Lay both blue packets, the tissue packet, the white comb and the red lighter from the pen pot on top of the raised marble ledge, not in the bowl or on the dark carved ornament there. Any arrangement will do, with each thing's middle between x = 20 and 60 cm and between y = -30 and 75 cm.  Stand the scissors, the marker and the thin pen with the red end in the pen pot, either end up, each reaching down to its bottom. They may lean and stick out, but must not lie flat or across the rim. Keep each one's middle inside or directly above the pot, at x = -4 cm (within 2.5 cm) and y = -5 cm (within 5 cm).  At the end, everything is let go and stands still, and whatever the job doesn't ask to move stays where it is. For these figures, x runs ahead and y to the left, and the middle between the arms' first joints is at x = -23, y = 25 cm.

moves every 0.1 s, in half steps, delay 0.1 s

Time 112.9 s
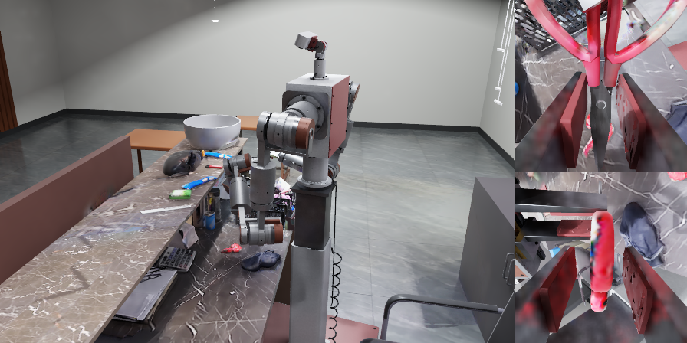C520 R496704712485559421525580555031e580687750 L489712707525580554576519438018e491686595

R500500500500500500494
R500500500500500500488
R500500500500500500488
R500500500500500500489
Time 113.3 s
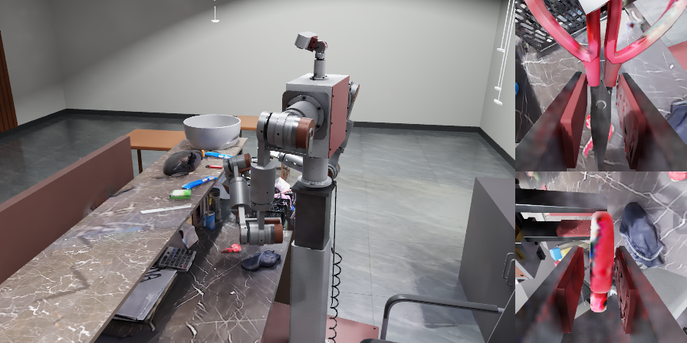C520 R496704712485559421525580555016e580687750 L489712707525580554576519438018e491686595

R500500500500500500491
R500500500500500500493
R500500500500500500494
R500500500500500500495
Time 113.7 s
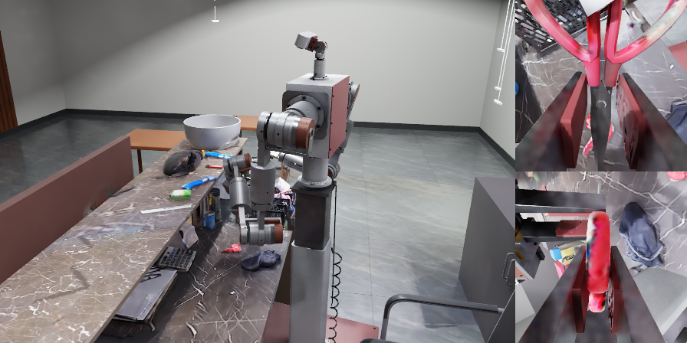C520 R496704712485559421525580555010e580687750 L489712707525580554576519438018e491686595

R500500500500500500495
R500500500500500500504
hold
hold
hold
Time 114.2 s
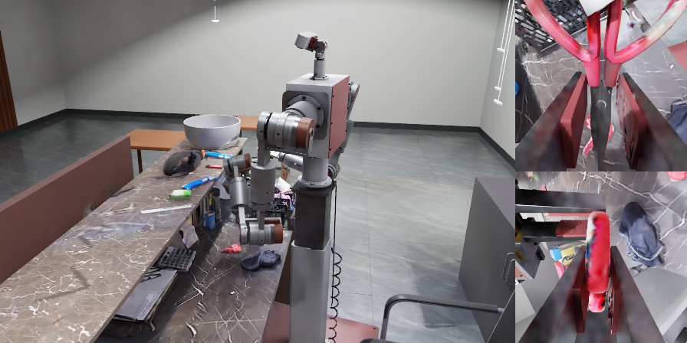C520 R496704712485559421525580555010e580687750 L489712707525580554576519438018e491686595

L500500500500500500523
L500500500500500500523
L500502500500500500511
hold
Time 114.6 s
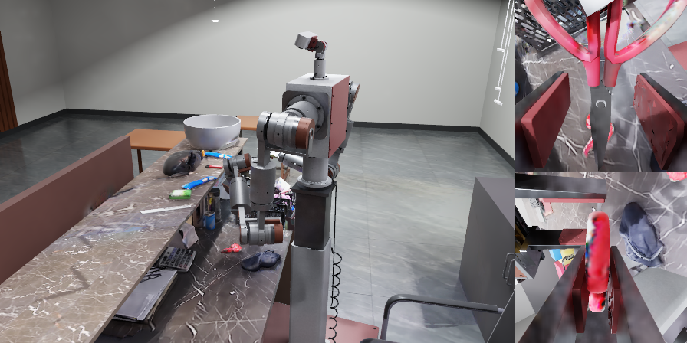C520 R496704712485559421525580555010e580687750 L489712707525580554576519438039e491686595

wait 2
L495482487
L488462475
L488444464505498491500
L484434455509498486500e494500474
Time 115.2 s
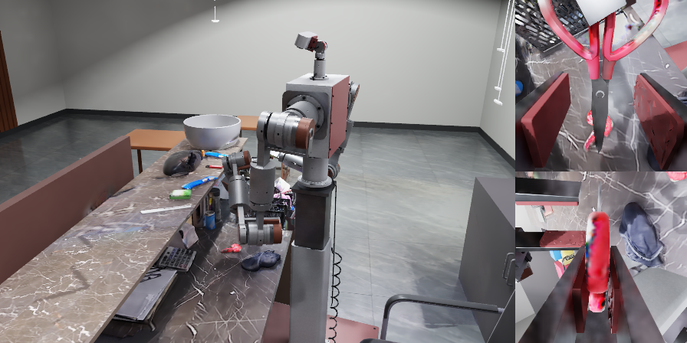C520 R496704712485559421525580555010e580687750 L487702702528577557577517439039e489685591

L491442461515500479510e501502465
L497454471520500475510
L498460475519498473510
L495460472517496474506e328402341
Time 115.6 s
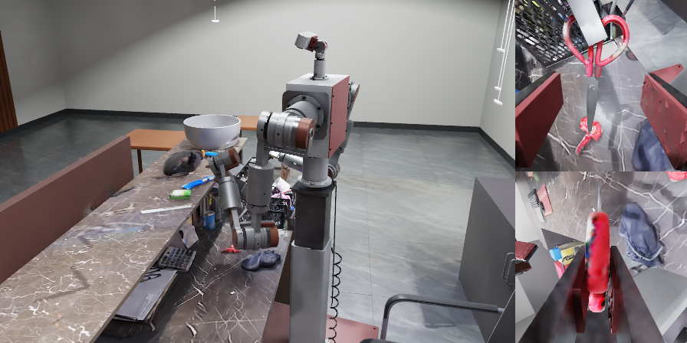C520 R496704712485559421525580555010e580687750 L487692696541562567580510441054e479680576

L496462469518498475508e390422372
L491466467518498475506
L499464477519498471508
L497466475517498474506
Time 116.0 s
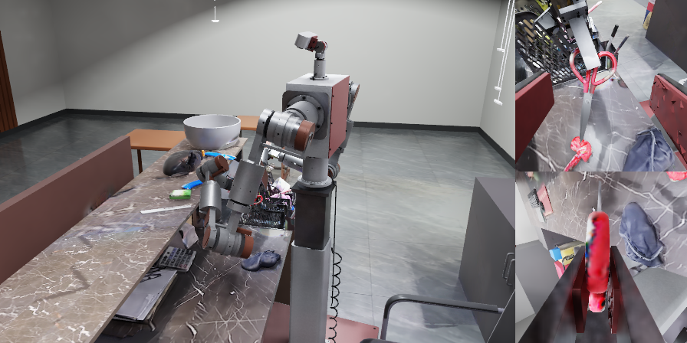C520 R496704712485559421525580555010e580687750 L486683690551543575582504443066e468672558

L499472481513498480505
L498480486509498484500
L500490494503498492500
Le494494491
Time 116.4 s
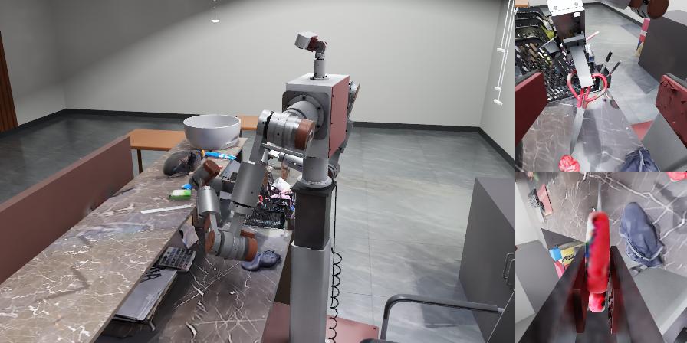C520 R496704712485559421525580555010e580687750 L486680688553534578583499444069e470672553

Le491494495
hold
hold
R503498497501498502500e498500501
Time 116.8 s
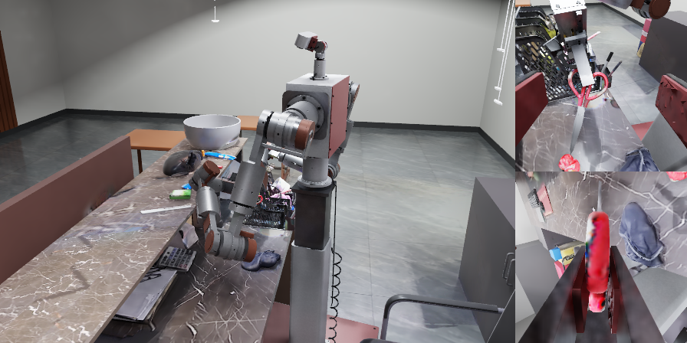C520 R496704712485559421525580555010e579687751 L486680688553535578583499444069e469672553

R510496492506490504500e495500509
R519494484514478507500e485502517
R527492481520468513500e478502526
R537494481525460518500e475502534
